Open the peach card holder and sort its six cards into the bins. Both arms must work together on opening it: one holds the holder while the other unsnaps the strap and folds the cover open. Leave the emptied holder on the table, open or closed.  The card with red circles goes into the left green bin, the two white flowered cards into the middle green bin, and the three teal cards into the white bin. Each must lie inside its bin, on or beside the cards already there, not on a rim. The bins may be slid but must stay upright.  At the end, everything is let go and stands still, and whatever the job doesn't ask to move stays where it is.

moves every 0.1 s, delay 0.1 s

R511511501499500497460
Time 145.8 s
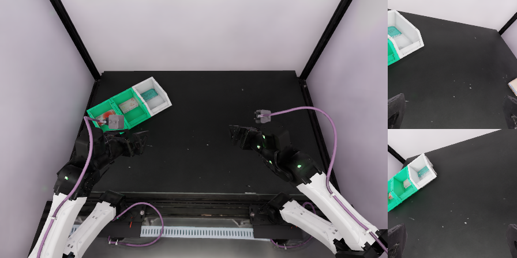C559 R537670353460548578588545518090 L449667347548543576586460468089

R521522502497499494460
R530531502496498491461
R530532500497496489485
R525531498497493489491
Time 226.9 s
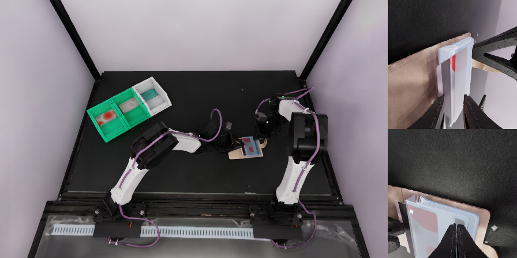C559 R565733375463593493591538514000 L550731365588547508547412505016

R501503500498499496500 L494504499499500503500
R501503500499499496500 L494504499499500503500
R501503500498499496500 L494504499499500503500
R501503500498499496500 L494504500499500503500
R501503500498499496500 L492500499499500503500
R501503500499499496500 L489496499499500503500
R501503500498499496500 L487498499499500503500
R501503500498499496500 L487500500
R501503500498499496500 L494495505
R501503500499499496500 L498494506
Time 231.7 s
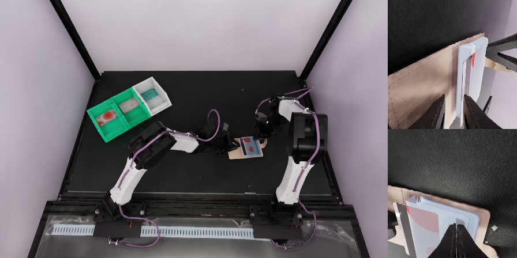C559 R565733375463593493591538514000 L546734365585552510552415507016

R501503500499499496500 L515501495499504497500
R501503500499499496500 L515500493498504497500
R501503500498499496500 L514500492498505496500
R501503500498499496500 L514500492498505496500
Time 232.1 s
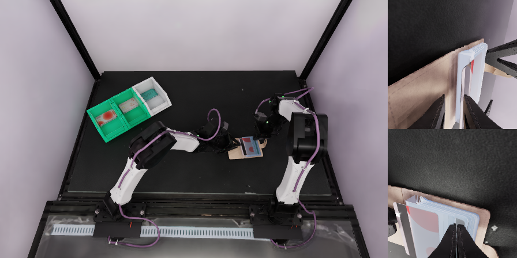C559 R565733375463593493591538514000 L546734366584553511552415507016

R501503500499499496500 L514500492498505496500
R501503500499499496500 L513500492498505496500
R501503500498499496500 L510500491499504497500
R501503500498499496500 L506500491499503498500
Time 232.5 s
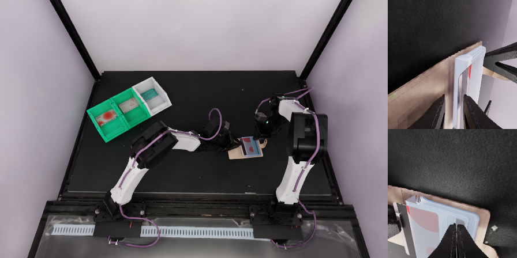C559 R565733375463593493591538514000 L548734367585551510551414507016

R501503500499499496500 L504500493499503499500
R501503500499499496500 L503500493
R501503500498499496500 L503500493
R501503500498499496500 L502500494
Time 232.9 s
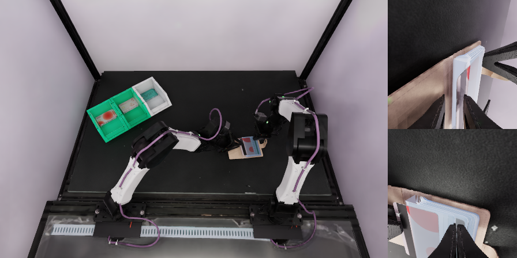C559 R565733375463593493591538514000 L549734367586551510550414507016

R501503500499499496500 L502500494
R501503500499499495500 L501500495
R501503500499500496500 L501500496
R501503500498500496500 L500500497
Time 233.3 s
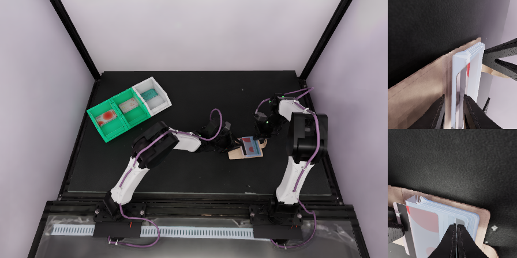C559 R565733375463593493591538514000 L549734366586550508550414507016

R501503500498499496500
R501503500499499496500
R501503500499499496500
R502507500498499496507 L499500500500500500495
R503510500498499496500 L499500500500500500495
R503510500499499496500 L499500500500499500494
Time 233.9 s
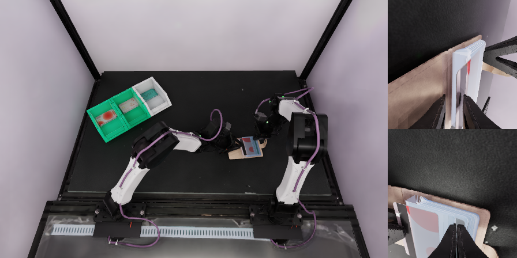C559 R565733375463593493591538514000 L549734365586551507550414507012

R503510500499499496500 L499499502500499500495
R503510500498499495500 L497498502501500497495
R503510500499499496500 L494497502501502495495
R503510500499499496500 L490497502501503491495
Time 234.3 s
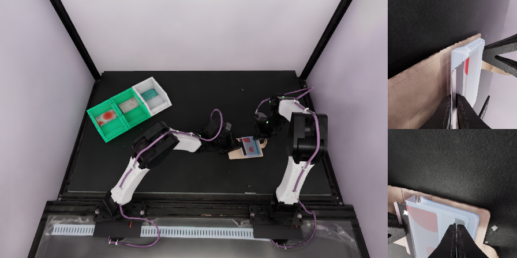C559 R565733375463593493591538514000 L550734365587549507549413506004

R503510500498499496500 L486497502501504488500
R503510500499499496500 L484496500501504486500
R503510500499499496500 L483495500501504486500
R503510500499499495500 L480494500501503488507
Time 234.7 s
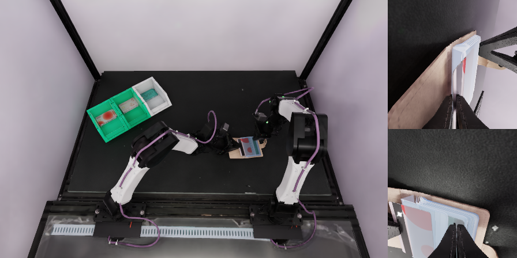C559 R564733375462592493591538514000 L547734364591540505540408505002

R503509500499499495500 L479492501501503489500
R504509501499499495500 L481492502501503491500
R505510501499499494500 L481493503500502494500
R506510501499499494500 L481494503500501496500
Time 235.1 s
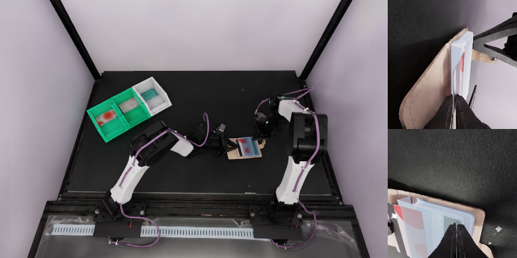C559 R564733374461592493591540514000 L544732364594533504532405503002

R506510501499499493500 L480494503
R507510501499499493500 L478494504
R507511501499499493500 L477495504
R507511501499499493500 L479495504
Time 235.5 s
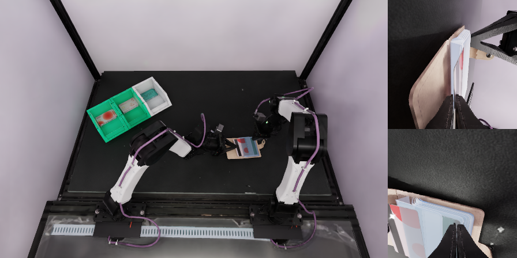C559 R563732374460591493590540514000 L541732363595530503530405503001

R508511501499499493500 L483494505
R508511501499499492500 L486494507500499499507
R507510501499500493500 L488495508
R507509501499500493500 L490495508
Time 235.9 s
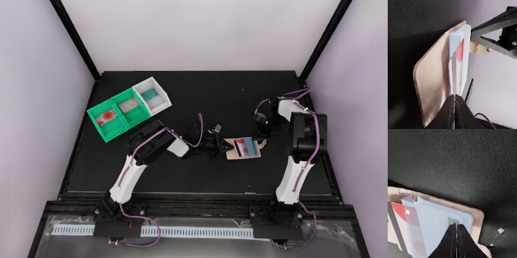C559 R563733375460592493590540514000 L539732362595530500530405504000

R507510501499500493500 L490495509501497500500
R500500500500500500500 L500500500500500500500
L500500500
hold
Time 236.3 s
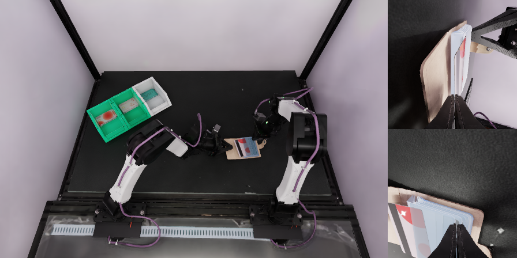C559 R563733375460592493590540514000 L538732362595530500530405504000

hold
R501502500500500499490 L503499498500495506517
R501503500 L504499497500489512517
R501503500 L504499498499484517512
R501503500 L505497497500482519500
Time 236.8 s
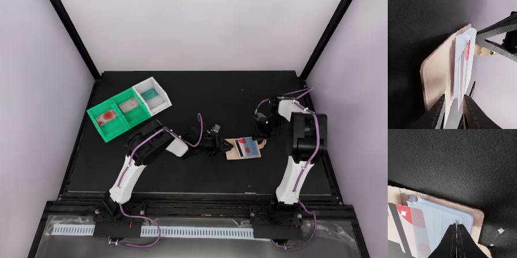C559 R563733375460591493590540514000 L538733362593537506537407508016

R501503500 L506496499501484515500
R501503500 L505496504501487511500
R501503500 L506497508501490506500
R501503500 L508498509501493504500
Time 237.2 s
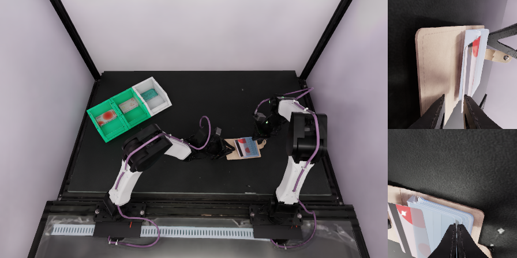C559 R563733375460591493590540514000 L540733360586549514547413511016

R501503500 L508497508501494502500
R501503500 L507497507502495502500
R501503500 L506497506502496501500
R501503500 L506497506502497500500
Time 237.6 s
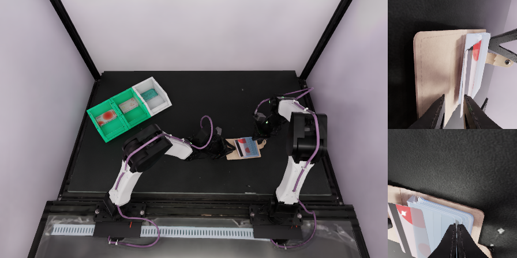C559 R563733375460591493590540514000 L540733360585550515549414513016

R501503500 L506497506502497500500
R501503500 L506497505502497500500
R501503500 L505497505502497500500
R501503500 L505497503
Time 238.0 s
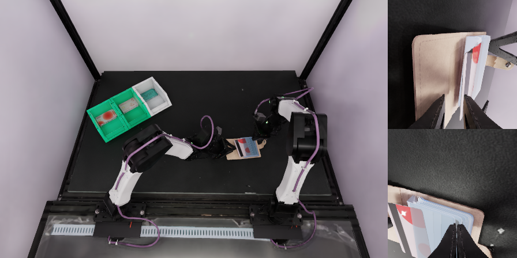C559 R563733375460591493590540514000 L541733361584551518550414513016

R501503500 L504497502
R501503500 L503497501
R501503500 L502498500
R501503500 L502499500
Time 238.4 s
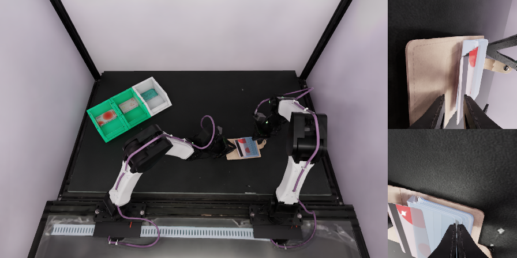C559 R563733375460591493590540514000 L541733362584551519550414513016

R501503500 L502498500
R501503500 L502498500
R501503500 L501497500
R501503500 L501497501
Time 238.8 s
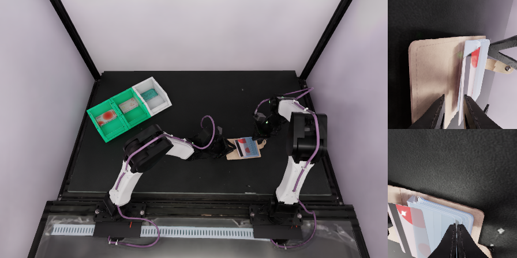C559 R563733375460591493590540514000 L541733362584551519550414513016

R501503500 L501497500
R501503500
R501503500
R501503500
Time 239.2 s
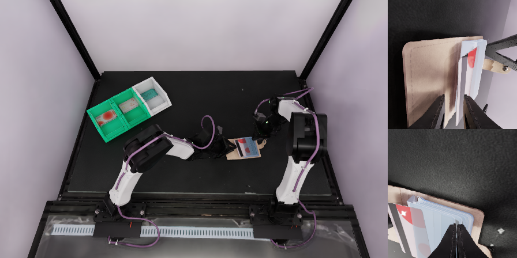C559 R563733375460591493590540514000 L541733362584550519549414513016

R501503500
R501503500
R501503500 L501502500
R501503500 L503504500
R501503500 L504505501
R501503500 L506506501
R501503500 L507504502
R501503500 L508503501
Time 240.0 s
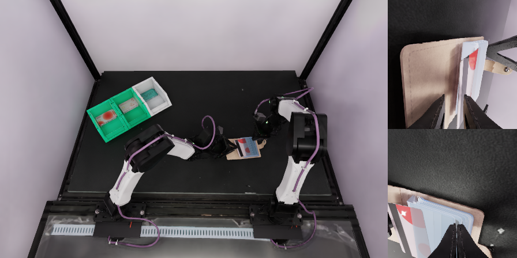C559 R563733375460591493590540514000 L543733362584550519548413512016

R501503500 L508503501
R501503500 L508502502
R501503500 L507502502
R501503500 L506503503
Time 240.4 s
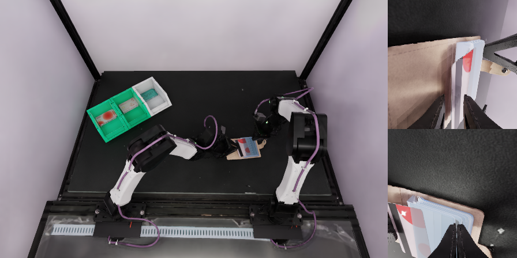C559 R563733375460591493590540514000 L546733363585548519547412511016

R501503500 L503506501
R501503500 L501506501498499502500
R501503500 L500505500498499502500
R501503500 L499505500
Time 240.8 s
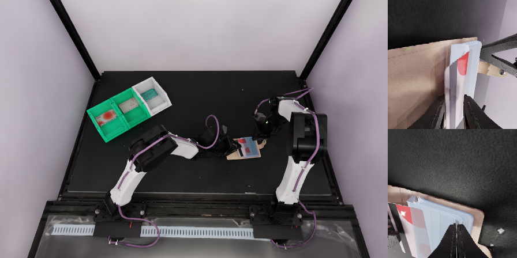C559 R563733375460591493590540514000 L547733363586548519547412512016

R501503500 L499505500
R501503500 L499505500
R501503500 L499505500
R501503500 L499504500
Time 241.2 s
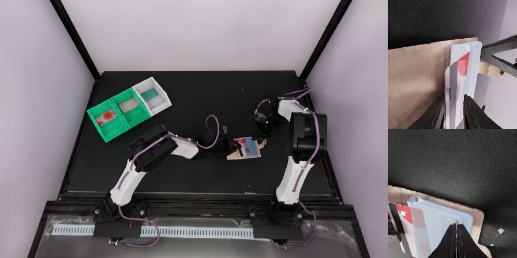C559 R563733375460591493590540514000 L547733363585549519547413512016

R501503500 L498504500
R501503500 L498503500
R501503500 L499502500
R501503500
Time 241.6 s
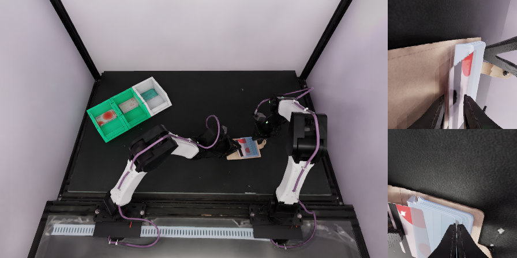C559 R563733375460591493590540514000 L547734363585550518548413513016

R501503500
R501503500
R501503500500500499504 L500497500501500499494
R501503500 L501495500501500497494
R501499502 L501491499502500492492
R501495504 L501488499503500488493
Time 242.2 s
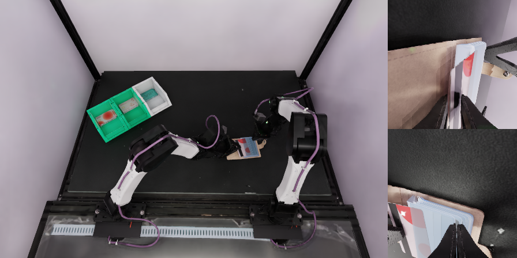C559 R563733375460591493590541514000 L547734363585550519548413513009

R500493502500497496500 L500485498505498482495
R500491499501493494500 L499481497507495478495
R499489496501489491500 L498482494506490479495
R498488494502487489500 L498483493505486483500
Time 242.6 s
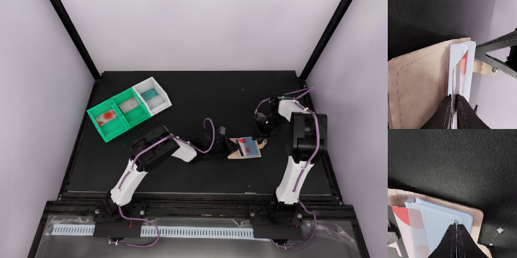C559 R564733374462592492591539517000 L547732362590536524534407510003

R497487492502486489500 L498485492504485487500
R498487490502487490500 L497487494503484491500
R497486488501487490500 L495490495502483493500
R498485487501488491500 L493493496501482496504
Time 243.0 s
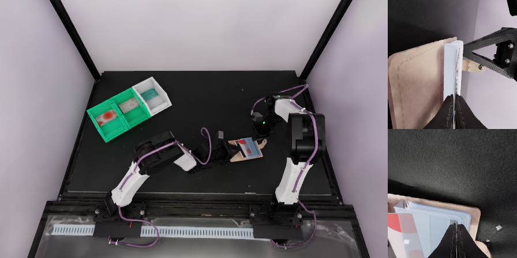C559 R563732373472595491591530529000 L548730359589527537525404511001

R498485487500490492500 L492495497501484497500
R499485488500493494500 L492496501500488498500
R500485490500496496500 L491496504500492498500
R500485491500497497500 L490497506500495498500
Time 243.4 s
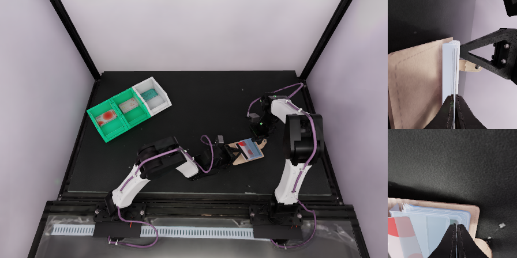C559 R563732372478597489590525536000 L548729357585526546522403513001

R500485492 L490497506500495499500
R499485492 L490497506500496499500
R499485493 L492497505500496499500
R499486495 L494497504
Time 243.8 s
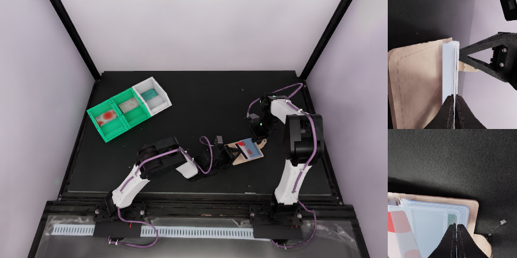C559 R563732370479597487590524537000 L547729357585524547521403513000

R500488499 L497498502
R500493502 L498498501
R500497503 L499498501
R500500504 L499498501
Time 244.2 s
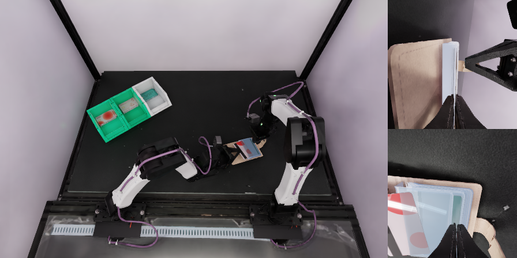C559 R563729369480597488590523537000 L546729357584524549520403513000

R500500504
R500500504
R500500504
R500500504
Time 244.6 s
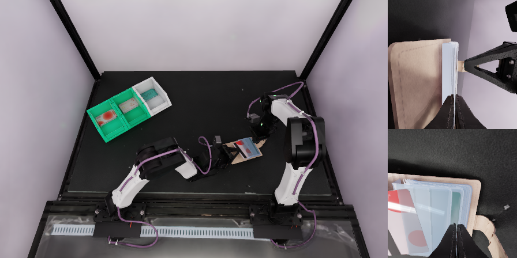C559 R563729369480597488590523537000 L546728358584525549521403514000

R500500504
R500500504
R500500504
R500500504
R502503499501501501500
R504507493500502501500
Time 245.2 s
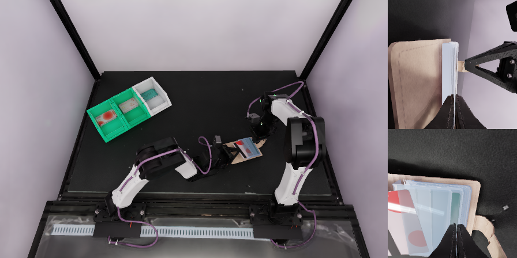C559 R563728369480597488590523538000 L546728358583525549521403514000

R505511490
R505514486
R504514488
R502512491
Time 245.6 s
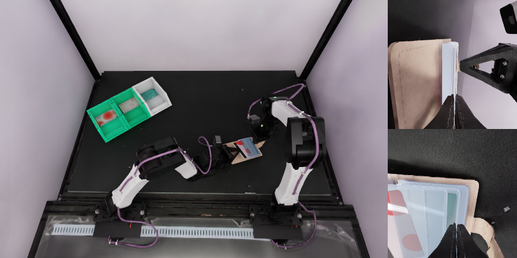C559 R564731368480597487590523537000 L546728358583525549521403514000

R501509494
R500510494
R500512493
R501512492
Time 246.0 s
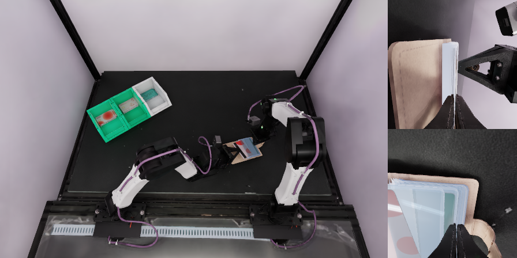C559 R564732368480597488590523537000 L546728358583525549521403514000

R501512492 L501500500500503500500
R500512492 L500500501500505500500
R500512492 L500499502500507500500
R501512492 L500499501500508500500
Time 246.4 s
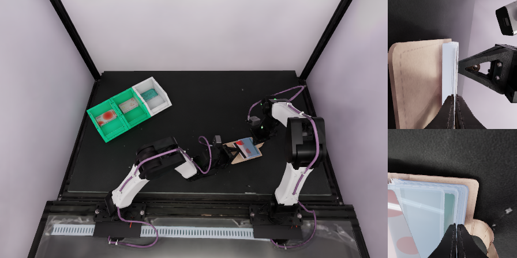C559 R564732368480597489590523537000 L546728358585525547521403513000

R501512492 L500499501500508500500
R501511492 L500499501500508499500
R501511492 L500499501499509499500
R502511492 L500499500499509499500
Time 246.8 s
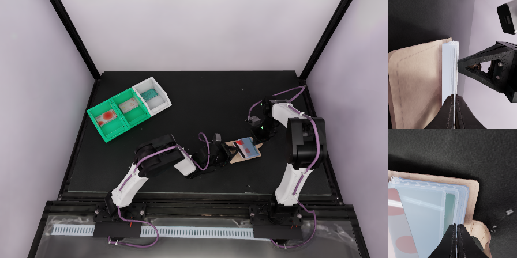C559 R563732368479597490590523537000 L545729359587525542523403511000

R502511492 L501499499499507499500
R501510491497501499500 L502499498499505499500
R501508492497501499500 L503499497499503499500
R500507491496500499500 L503498497499503499500
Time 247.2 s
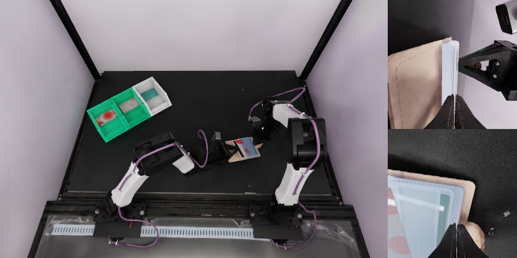C559 R564734368479597492590523537000 L545729360589525538523403510000

R499505492496500499500 L503498497
R500505491496500499500 L503498497
R500505491496501499500 L503499497
R500505491496501499500 L503498497
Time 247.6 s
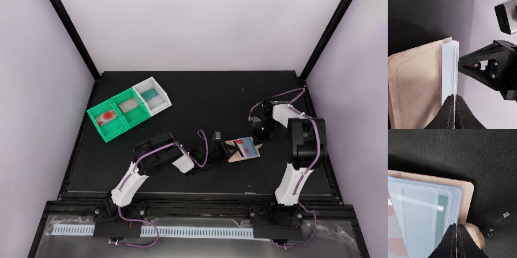C559 R564734368479597492590523537000 L545729360589525538523403510000

R500505491496501499500 L503498497
R500505491496500499500 L503498497
R500505491496500499500 L502499498
R500505491496501499500 L501498499
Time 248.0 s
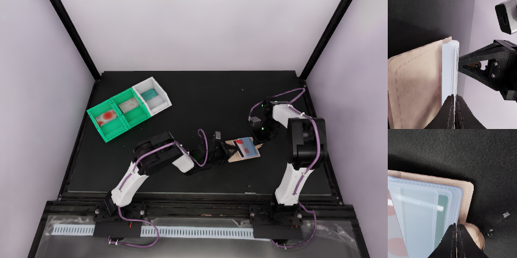C559 R564734368479597492590523537000 L545729360589526537523403510000

R500505491496501499500 L501499500
R500505491496501499500
R500505491496500499500
R500505491496500499500
R500505491496501499500
R500505491496501499500
R500505493496501499500
R501506495496500499500
R502507498496500499500 L499498500500501499500
R502508500496500499500 L497498499500502499500
R502508500496500499500 L495498499500503499500
R502507500496500499500 L494497498500504499500
R500505499497500500500 L492497496501504500500
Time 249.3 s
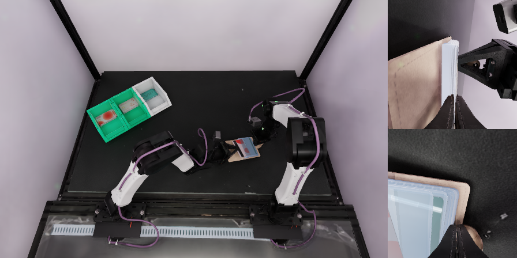C559 R565736369480598491591522536000 L545728360590525535522403512000

L490497495502503501500
L487497494502503501500
L485497494503502501500
L484496493503502501500
